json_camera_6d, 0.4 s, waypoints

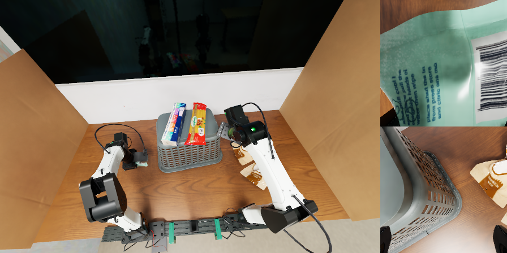R 192 34 687, 7 5 100, 93 36 -8, 84. L -326 213 842, -1 47 88, 20 87 -45, 60. Camera 894, -3 -63 -77
{"right": {"position": [0.192, 0.034, 0.687], "rotation": [0.362, -0.932, 0.024, 0.930, 0.359, -0.083], "gripper": 0.084}, "left": {"position": [-0.326, 0.213, 0.842], "rotation": [0.979, -0.175, 0.105, 0.203, 0.867, -0.455], "gripper": 0.060}}

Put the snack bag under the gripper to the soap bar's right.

{"right": {"position": [0.267, 0.087, 0.715], "rotation": [0.481, -0.863, 0.152, 0.876, 0.470, -0.104], "gripper": 0.083}, "left": {"position": [-0.256, 0.267, 0.811], "rotation": [0.980, -0.174, 0.102, 0.201, 0.876, -0.438], "gripper": 0.019}}
